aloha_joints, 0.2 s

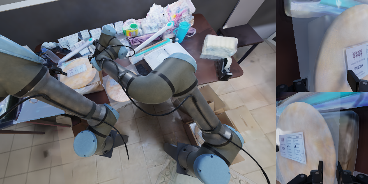R joints -36 -147 -50 -53 126 33, 509 461 112, -30 57 -77, 35 -68 -64, 25. L joints -20 -113 -95 -83 70 47, 392 682 105, 24 -45 -86, 39 -77 50, 70. Camera 81 -6 749, 38 14 -92, 17 -98 -8
[-0.350, -1.980, -1.663, -1.447, 1.217, 0.812, 0.80, -0.625, -2.570, -0.880, -0.923, 2.207, 0.569, 0.29]

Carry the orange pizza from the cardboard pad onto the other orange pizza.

[-0.350, -1.980, -1.663, -1.447, 1.217, 0.812, 0.79, -0.622, -2.573, -0.872, -0.924, 2.207, 0.573, 0.00]
